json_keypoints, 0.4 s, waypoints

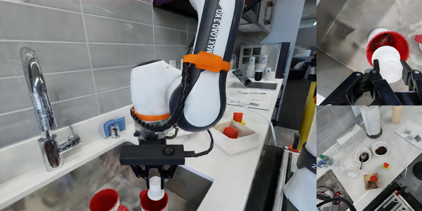R 351 210 -5, -1 0 -100, 78 63 -1, 33. Camera 97 456 353, 65 -70 -31, -74 -67 -4
{"arm": {"points": [351.7, 210.3, 114.6, 330.0, 193.5, -5.1, 371.0, 226.4, -5.6]}}

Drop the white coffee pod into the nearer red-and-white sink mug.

{"arm": {"points": [353.1, 216.3, 102.0, 335.3, 203.5, -17.9, 368.4, 230.2, -18.1]}}
